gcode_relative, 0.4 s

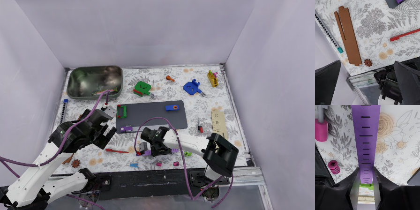R 144 -94 46, 0 0 -100, 100 8 0, 23. L 183 232 256, 54 7 -84, -48 -79 -38, 94. Camera -81 -27 966, 48 -3 -88, -4 -100 1

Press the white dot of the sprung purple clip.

T1 G91 G1 X43.8 Y10.1 Z21.2 A-1.0 B-0.2 C4.4 S0.0
T2 G91 G1 X7.6 Y-16.2 Z-16.3 A-6.7 B3.2 C11.0 S16.0
